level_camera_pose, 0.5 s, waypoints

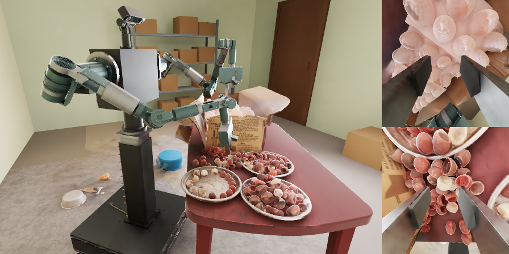R 197 491 1002, 19 97 13, -28 19 -94, 38. L 238 251 1296, 0 100 0, -82 0 -57, 40. Camera 578, 0 34 94, 100 0 0
R549623500519597513472519406038 L560563574500600500418500443040

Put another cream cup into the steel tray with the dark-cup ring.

R550629501520597513461520410037
